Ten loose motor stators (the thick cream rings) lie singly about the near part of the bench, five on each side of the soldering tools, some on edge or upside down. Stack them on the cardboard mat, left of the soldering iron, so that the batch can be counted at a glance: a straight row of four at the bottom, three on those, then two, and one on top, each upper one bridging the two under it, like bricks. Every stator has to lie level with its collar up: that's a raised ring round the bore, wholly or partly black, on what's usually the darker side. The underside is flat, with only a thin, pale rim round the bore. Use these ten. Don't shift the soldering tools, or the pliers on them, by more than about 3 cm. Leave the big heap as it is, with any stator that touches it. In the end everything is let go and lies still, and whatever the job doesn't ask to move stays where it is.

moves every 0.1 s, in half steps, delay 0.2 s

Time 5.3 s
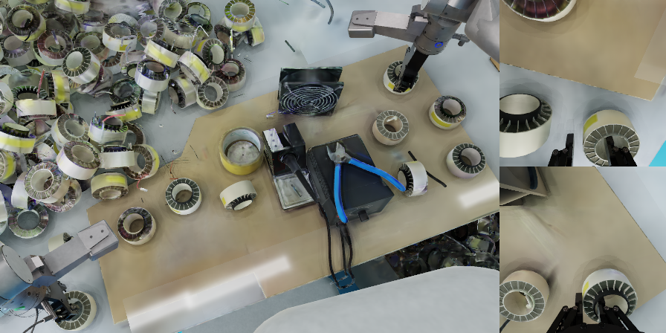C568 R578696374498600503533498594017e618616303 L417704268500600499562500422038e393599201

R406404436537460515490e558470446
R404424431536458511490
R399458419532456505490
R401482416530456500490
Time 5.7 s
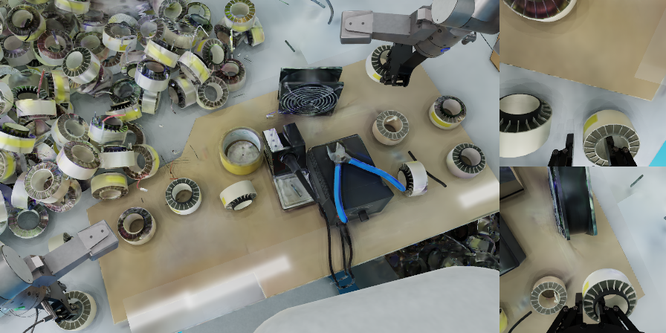C568 R562676366485596524512478597017e629610295 L417704268500600499562500422038e393599201

R402498407522458493490
R403502404517458489490
R400502398511456487490
R404500395508458484490e442518556
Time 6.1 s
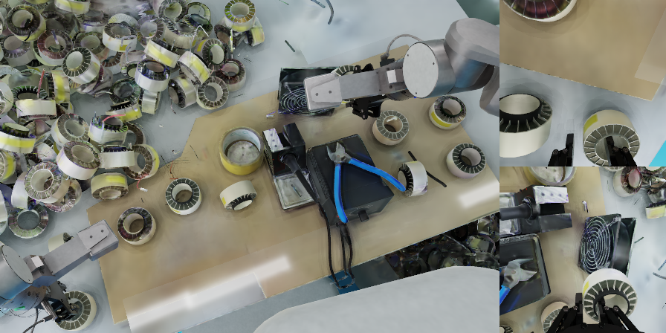C568 R542672350478590537483460590017e629610294 L417704268500600499562500422038e393599201

R403498391500458481490e419508571
R401500384495456479490
R405500387492454476490
R408502384486454474490
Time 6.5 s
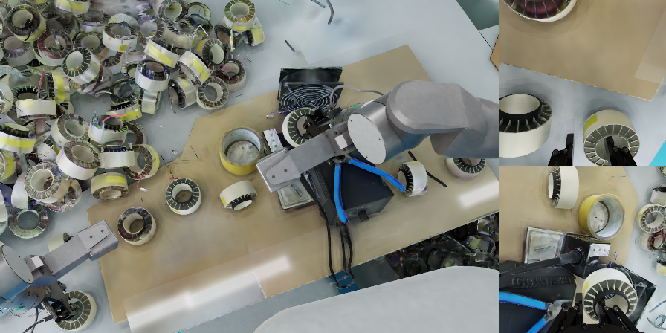C568 R524673328479592532453462580017e616612305 L417704268500600499562500422038e393599201

R412528385478456473490
R417552383472456471490e344484538
R437576403475466476490e372506518
R451584429481474482490
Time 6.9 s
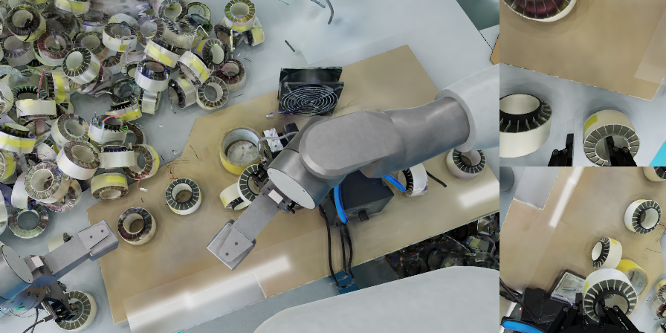C568 R506677304490599513425484564017e590609318 L417704268500600499562500422038e393599201

R478570460487486489490
R492548480493496495490
R499522496e491492501
R501508496e493484502
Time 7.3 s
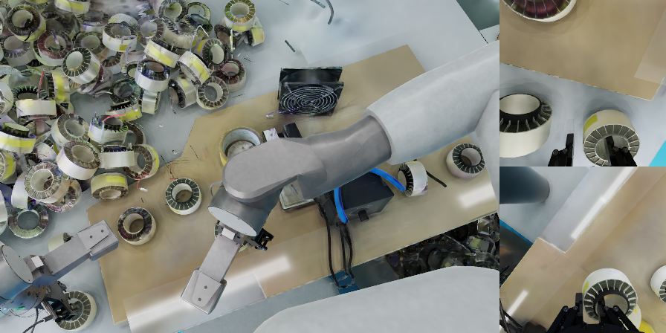C568 R498690292499600500415499552017e572612319 L417704268500600499562500422038e393599201

R501498504
hold
hold
hold
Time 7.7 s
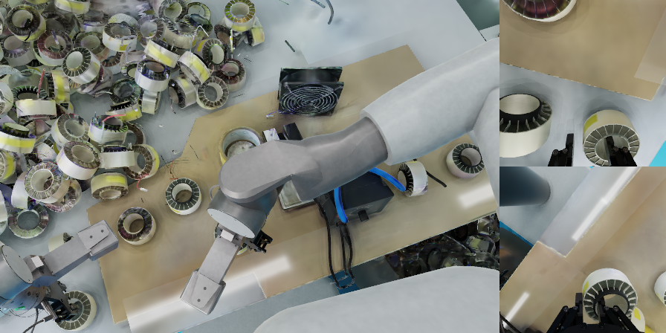C568 R498692291499600500415500552017e571612319 L417704268500600499562500422038e393599201

R502512501
R502524501
R503538499
R503542497e489496500
R504538495498498499490e487488502
R503528503
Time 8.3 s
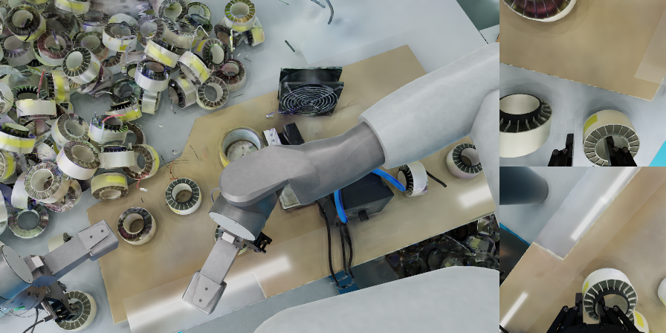C568 R498697292499600500415499552017e571613319 L417704268500600499562500422038e393599201

R501520504
R501514498
R501508498
Re494492500
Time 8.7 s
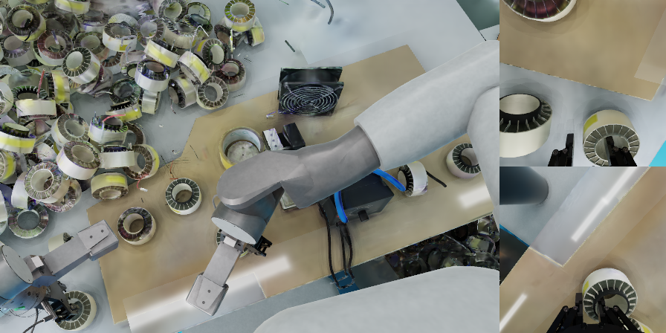C568 R498702292499600500414500551017e570612319 L417704268500600499562500422038e393599201

Re493490502
hold
hold
hold
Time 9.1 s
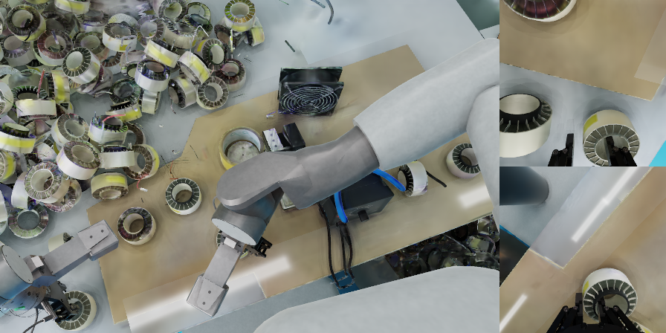C568 R498703291499600499414500551017e569612319 L417704268500600499562500422038e393599201

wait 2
R500500500500500500521 L500500500500500500463
R500500500500500500521 L500500500500500500463
R500500500500500500518 L500500500500500500476
R500500500500500500505 L500500500500500500484
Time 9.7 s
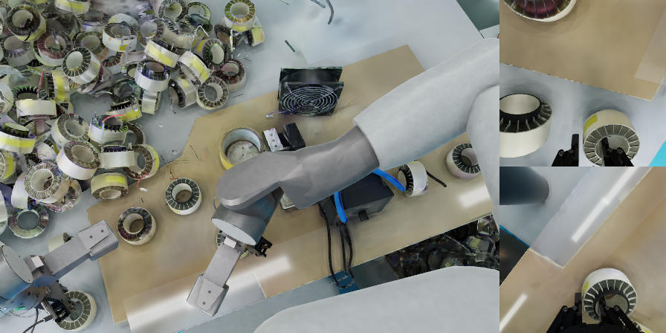C568 R498703292499600500414500551025e569612319 L417704268500600499562500422021e393599201

L500500500500500500484
L500500500500500500484
hold
R500486500 L500486500
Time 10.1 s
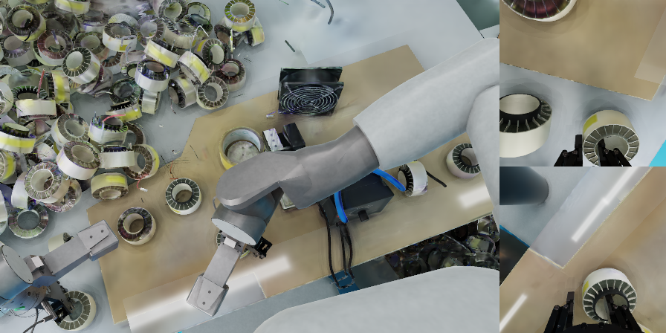C568 R498703292499600500414500551037e569611319 L417704268500600499562500422017e393599201

R500472500 L500472500
R499448504494502506500 L517432512508500490490
R500434506486506514500 L532400524515500482490
R500432517470514532500 L563382555531502462490
R501438522456518546500e653522476 L589378572542504449490
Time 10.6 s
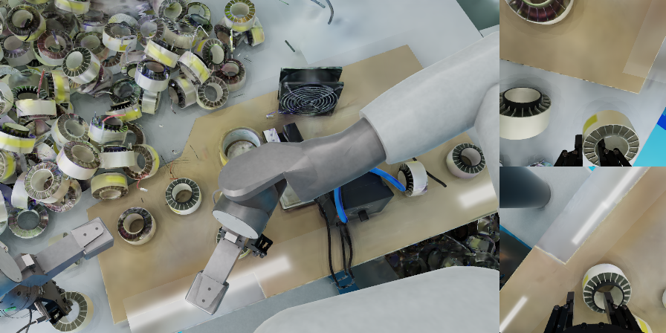C568 R498696291497600496414499552037e574610319 L420695267504600500562497422017e394601196

R504440531447524553500e662536456 L601400579547504440490
R504436531444524556500 L609422582549504435490
R506436536444526556500 L606446578547504434490
R508440537442526554500 L603458573544504435490
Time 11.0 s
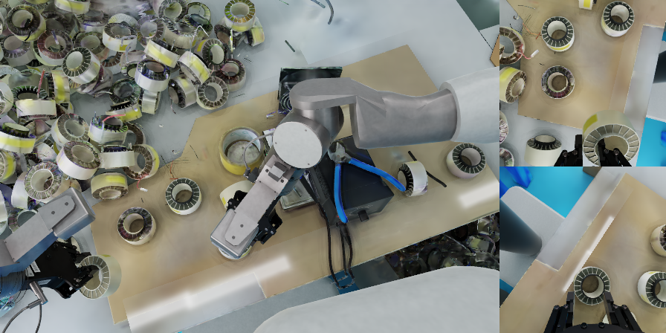C568 R496682294463586466422490562037e599613314 L439674281542587526558497419017e397606185

R506442536442526554500 L605466568543504435490
R506444536442526554500e541554451 L608470566543506435490
R508450531446522551500e523556459 L602478558537506439490
R508456526447520547500 L602480558534506440490e493482704
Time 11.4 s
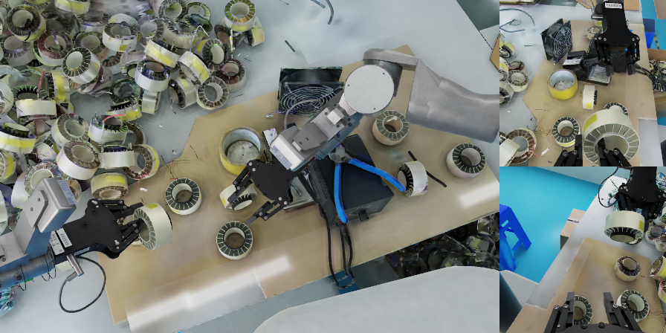C568 R496667300427544447438490577037e616620304 L461662298576544548554500416017e395603192

R507474517463514531500 L579494539524506456490e506514660
R503488510478508520500 L555504520514506473490
R502494501490502509500 L522502510505502487490
L507500505
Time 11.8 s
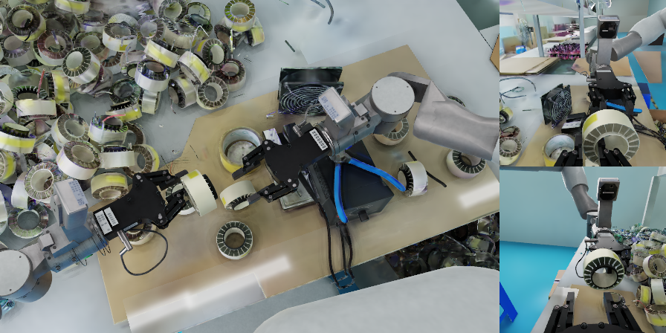C568 R496658305414504450449498586037e618629299 L478657308586504551551501414017e393598222

hold
L499496502
L499494502
hold
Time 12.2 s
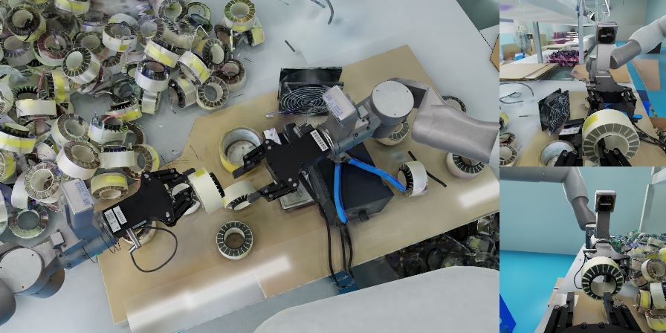C568 R497657305413500450450499587037e618630298 L480658309586501550550499414017e394601227

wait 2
R489500494
R479500488
R467498480
R463500474
